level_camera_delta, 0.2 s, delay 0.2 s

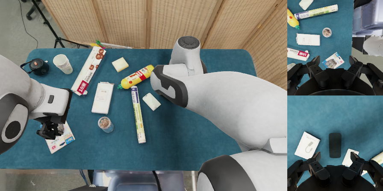R 142 742 366, 0 100 0, -50 0 -86, 85. L -276 550 150, 2 100 -1, -5 -1 -100, 85. Camera 855, 0 92 40, 100 0 0

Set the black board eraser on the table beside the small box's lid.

done
